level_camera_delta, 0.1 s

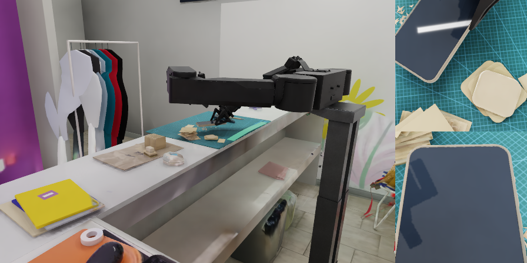R 89 386 1461, -73 64 -25, -28 6 96, 73. L 4 268 1344, 38 81 45, 75 1 -66, 99. Camera 441, 0 29 96, 100 0 0

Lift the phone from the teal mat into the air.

R491468511504484506459 L500500500500500500501
